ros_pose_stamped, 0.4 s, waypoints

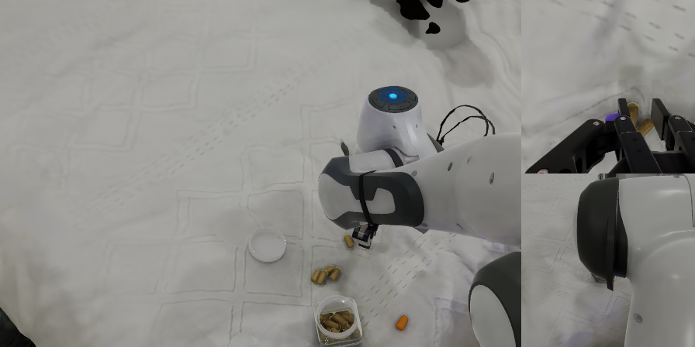R 639 -283 39, -4 -1 -100, -46 89 1, 26. Camera 268 243 1011, 49 -37 -79, -61 -80 0
pose: {position: {x: 0.6386, y: -0.2834, z: 0.0386}, orientation: {x: 0.239, y: -0.971, z: -0.001, w: 0.019}}
gripper: {position: 0.0262}

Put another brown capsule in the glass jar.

pose: {position: {x: 0.6448, y: -0.2842, z: 0.0243}, orientation: {x: 0.228, y: -0.974, z: 0.001, w: 0.004}}
gripper: {position: 0.0265}
